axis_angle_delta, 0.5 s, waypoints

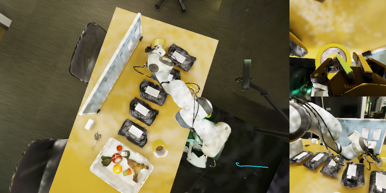R 693 -446 46, 29 -64 -71, 91 41 0, 46. Camera 529 31 1432, 3 -6 -100, -89 -46 0

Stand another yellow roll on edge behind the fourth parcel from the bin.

position: -2.9 4.4 4.3; rotation: 0.73 0.61 0.31 3.3; gripper: 4.6
